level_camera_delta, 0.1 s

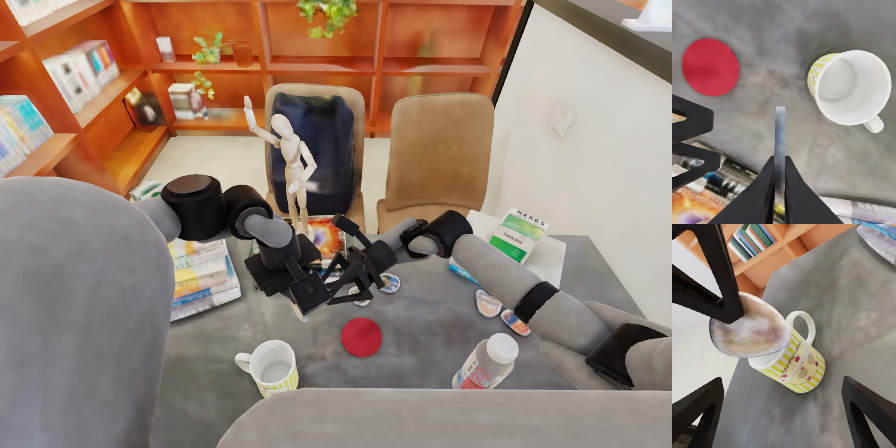R -13 519 330, -84 29 -46, -22 61 76, 75. L -66 479 295, 13 98 -14, -84 3 -54, 5. Base. Camera 675, 0 72 69, 100 -1 0

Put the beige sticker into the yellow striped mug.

R517514516512502485495 L490506483500485509495 B500500500
